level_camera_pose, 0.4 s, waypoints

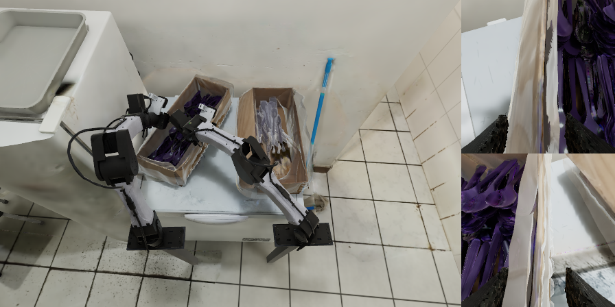R -107 884 623, 28 65 71, 91 5 -41, 47. L -309 879 662, 28 72 64, 92 0 -40, 47. Camera 1021, -2 88 48, 100 2 0
R473721406528565571591505459047 L423720416528572564592500460047

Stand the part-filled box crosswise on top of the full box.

R474701408524556579593511464047 L429699418526566571594500466047
